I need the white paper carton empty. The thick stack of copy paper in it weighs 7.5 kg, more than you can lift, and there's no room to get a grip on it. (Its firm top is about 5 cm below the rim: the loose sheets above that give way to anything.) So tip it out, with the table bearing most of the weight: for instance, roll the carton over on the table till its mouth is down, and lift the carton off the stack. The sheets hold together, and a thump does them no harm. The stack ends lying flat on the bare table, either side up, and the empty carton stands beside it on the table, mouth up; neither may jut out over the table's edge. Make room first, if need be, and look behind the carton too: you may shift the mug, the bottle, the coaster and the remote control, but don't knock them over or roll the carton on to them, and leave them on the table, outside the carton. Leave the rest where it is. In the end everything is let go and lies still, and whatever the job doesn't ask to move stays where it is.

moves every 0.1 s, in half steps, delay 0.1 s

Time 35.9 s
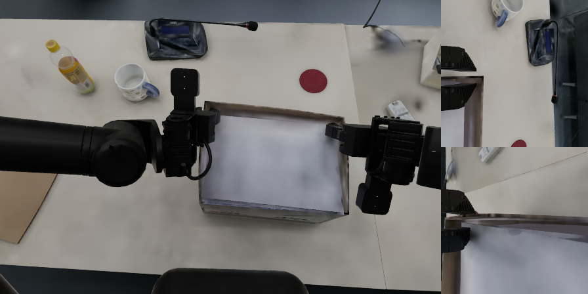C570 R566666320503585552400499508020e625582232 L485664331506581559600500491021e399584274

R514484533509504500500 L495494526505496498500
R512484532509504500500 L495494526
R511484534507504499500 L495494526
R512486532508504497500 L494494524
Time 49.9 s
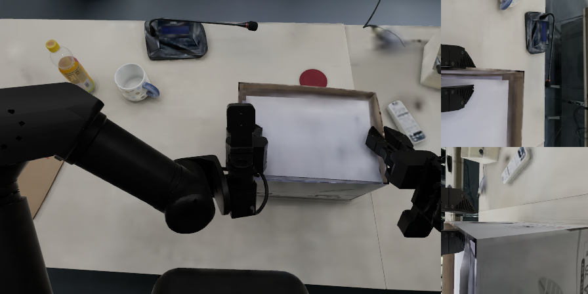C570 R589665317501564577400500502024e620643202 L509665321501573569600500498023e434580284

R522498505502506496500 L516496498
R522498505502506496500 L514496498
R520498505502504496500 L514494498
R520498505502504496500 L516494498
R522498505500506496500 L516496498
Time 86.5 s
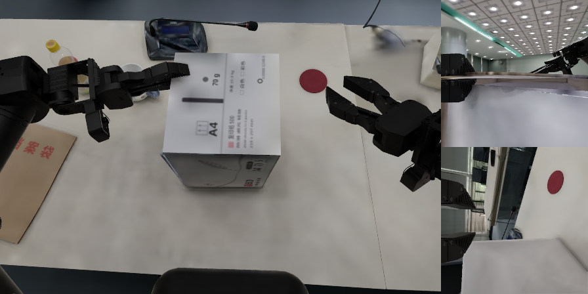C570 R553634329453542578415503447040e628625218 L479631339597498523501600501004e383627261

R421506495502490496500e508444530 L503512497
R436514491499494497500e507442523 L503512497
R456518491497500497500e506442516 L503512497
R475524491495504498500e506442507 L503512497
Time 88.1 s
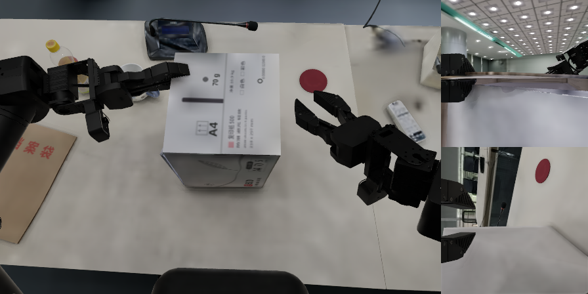C570 R542643327463547580410501457040e630598221 L479631339597498523501600501004e383627261

L503512497
L503512497
L503512497
L503512497
L503512497
L503512497
L503512497
L503512497
L503512497
R493500501500500500460 L503512497
R488502501500500500460 L503512497
R472498503501500503471 L503512497
R462502502499500502491 L503512497
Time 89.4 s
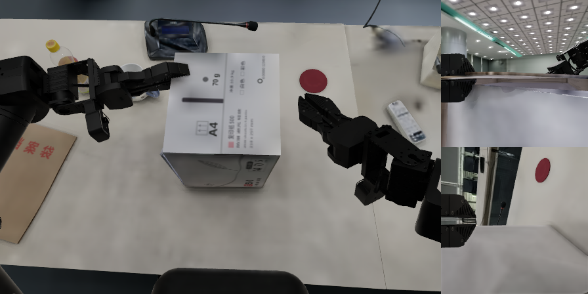C570 R540644327463547580409501458005e630603223 L479631339597498523501600501004e383627261

R451498502 L503512497
R452492505 L503512497
R463496503 L501508498
R475498502 L499504502500500500496
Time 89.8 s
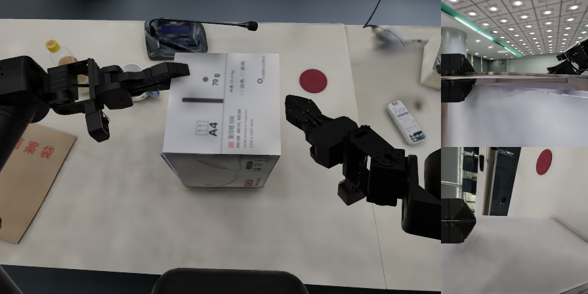C570 R532644327463548580409501458000e627619232 L479631339597499523501600501004e383627261

R481496498501498503500 L497514501499498502496
R477492496 L497526501497498503496
R480490495501498503500 L493532501496498505496
R475488493500494504500 L493540501495498506496
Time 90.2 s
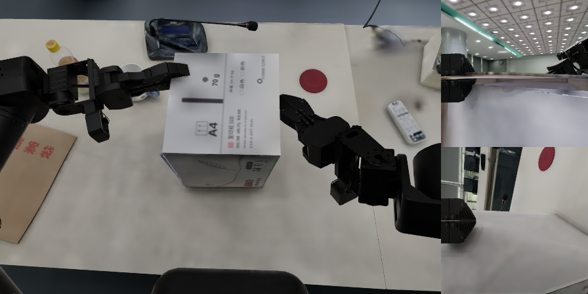C570 R529644328463547580409502458000e625622235 L479631339597498523501600501004e383627261

R471486491500494504500 L492544503495498506496
R469484490501494507500 L491548505495498506496
R469482490500494509500 L493550506494498508496
R469482490500494509500 L494552508494496508496
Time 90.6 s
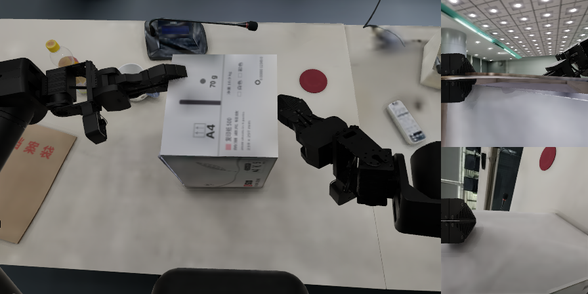C570 R528643327463547580410502457000e624623237 L477631338597497522503600501005e382627260

R469482490501494507500 L494550508494496508496
R468482492501494507500 L493550510496496509496
R466478493501494507500 L489550510494496508496
R463476494499494506500 L484550510495496506496
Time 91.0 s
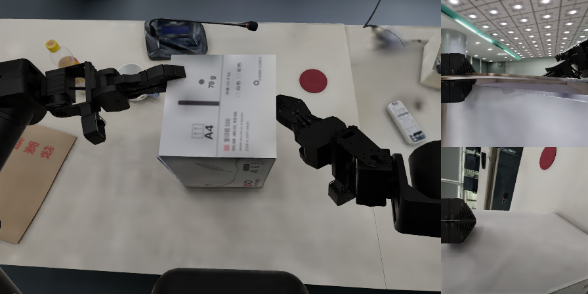C570 R528643327463547580410503457000e624624238 L477631337597496522504600500005e382627260

R458472496500494504500 L480550511496496505495
R500500500500500500500 L500500500500500500495
R500500500500500500500 L500500500500500500495
R493496501 L508506501
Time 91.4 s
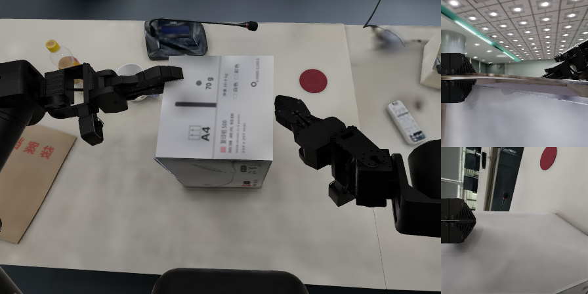C570 R527643326463548580410503457000e623624238 L476631337598495521506600500006e383628260

L508506501
L506506501
L504506500
L504506500
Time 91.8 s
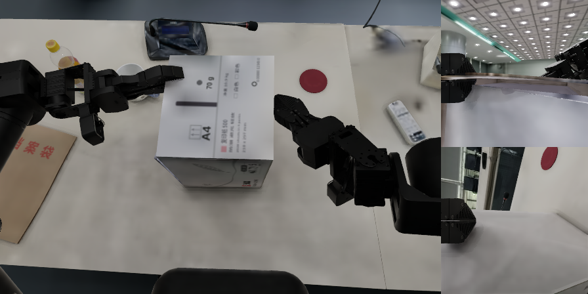C570 R527642327464548580410504457000e622625240 L476631337597494522506600500005e383628260

R495500498 L503516499497500501495
R491498496501498503500 L500528500497500503495
R485496493 L499534502496498505495
R484494493500498504500 L498540504495498506495
R480490491499498506500 L497546503494498508495
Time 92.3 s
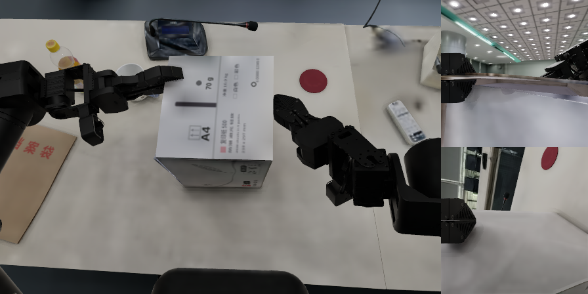C570 R526642327464547580410504457000e622625240 L476631337597494521506600500006e383628260

R475488491499496506500 L494550504494498508495
R475486491500496504500 L493552506494498508495
R473486492499496506500 L495554506494496508495
R476486496501498507500 L496552509494496508495
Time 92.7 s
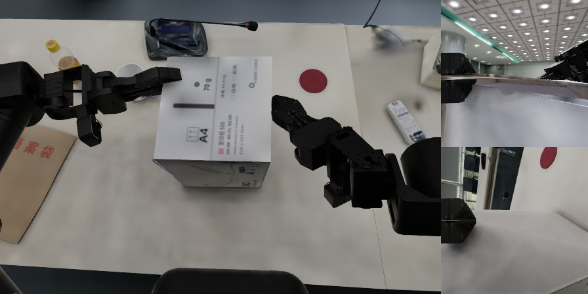C570 R525642326464548580409503458000e622626241 L475632336598493521507600499006e383628260

R476484496501498507500 L496552509496496509495
R472484494 L491552511495496506494
R500500500500500500500 L500500500500500500494
R500500500 L500500500500500500494
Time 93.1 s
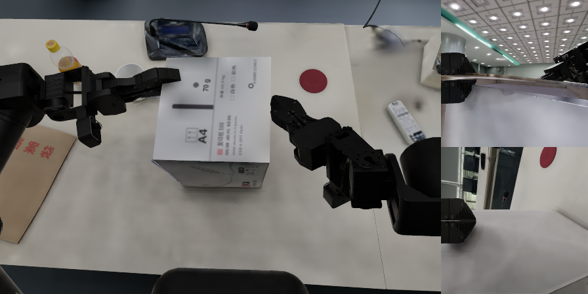C570 R525642326464548580409502458000e621626241 L474632336597491521509600499006e383628260

R496498500 L508506501
L508506501
L508506501
L506506501
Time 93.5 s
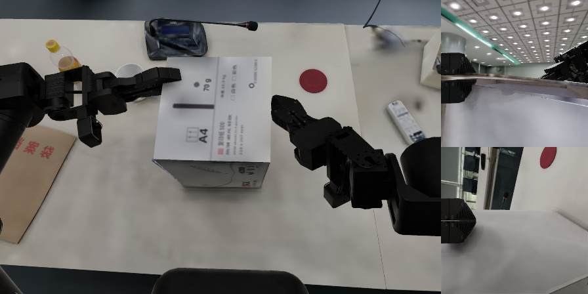C570 R525642326464548580409503458000e621626241 L475632336597492521508600499006e383628260

L504506500
R496498498 L503510497
R494496495 L502516496
R490494493502498501500 L500520496
R488494492 L498526495
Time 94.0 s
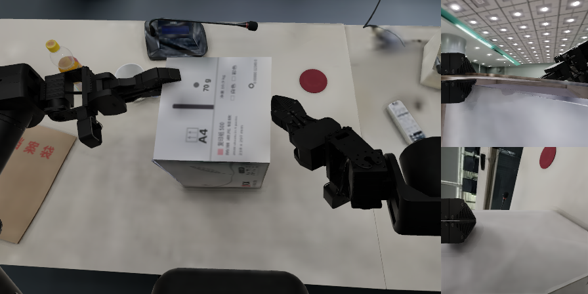C570 R525641326465548580409503458000e621626242 L474632336597491521509600500006e382628260

R490496493 L500524496
R490496493 L502528496
R488494492502498501500 L500532496498500505494
R486494492 L498534495498500505494
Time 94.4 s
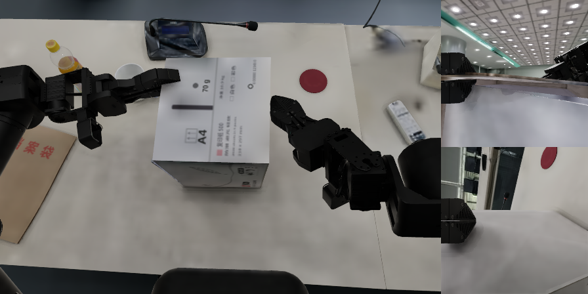C570 R525641325465548581409504459000e621626242 L474632336597490521511599501007e382629259

R486494492 L498534495497500507494
R486494492 L498534495497500507494
R486496492 L498534495495500506494
R486496492 L500534496495500506494
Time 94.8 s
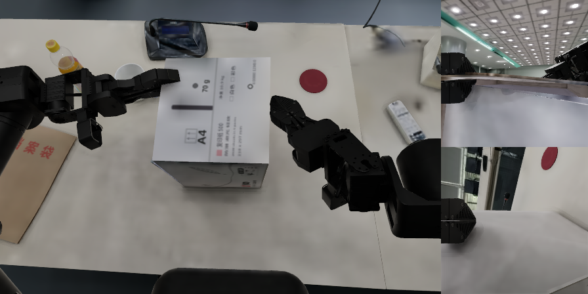C570 R525641325466547581409504459000e621626242 L474632336597490521511599501007e382629259

R486496492 L500534496497500507494
R486496492 L500534496498500505494
R486496492 L500534496498500505494
R486496492 L500534496495500506494
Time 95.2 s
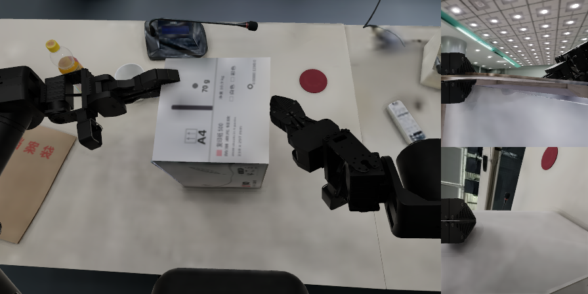C570 R525641325466547581409504459000e621626242 L474632336597489521511599501007e382629259

R486496492 L500534496495500506494
R486496492 L500534496497500507494
R488496492 L500534496497500507494
R488496492 L500534496495502506494
